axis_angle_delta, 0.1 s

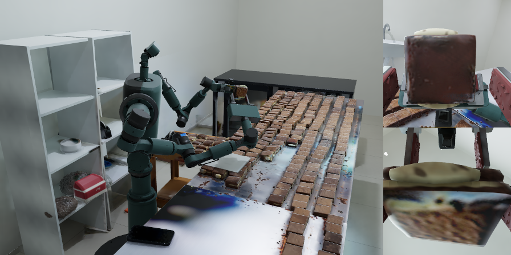R 558 64 327, -8 81 58, -96 -22 17, 67. L 547 123 349, 25 -95 19, -96 -22 17, 60. Base. Camera 236 -1673 800, 4 94 -34, 100 -5 0

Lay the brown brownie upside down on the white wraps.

right gripper: 6.4
left rotation: 0.98 -0.14 -0.13 0.1; gripper: 8.2
base: 0.0 0.0 0.0
